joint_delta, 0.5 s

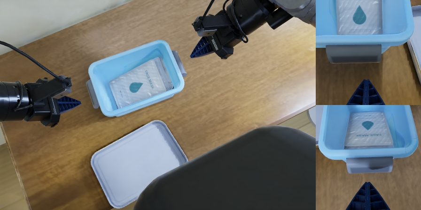R joints -42 -67 38 -75 66 -70 8, 413 -237 140, 6 64 -76, 99 -10 0, 0. L joints -61 50 -56 -62 -63 -70 -5, 433 120 123, -7 -66 -75, -100 10 1, 0. Camera 145 10 853, 24 -12 -96, -44 -90 0

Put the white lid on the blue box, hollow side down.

L734577611338465570521500
